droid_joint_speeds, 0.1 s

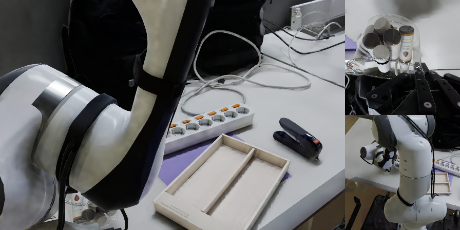R joints 20 24 23 -132 -89 130 139, 482 266 114, 64 -34 -69, 41 91 -7, 6. Camera 20 359 544, 67 -50 -55, -60 -80 0

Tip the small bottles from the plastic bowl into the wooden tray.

[-0.19, -0.11, -0.04, -0.06, 0.33, 0.08, -0.18, 1.00]
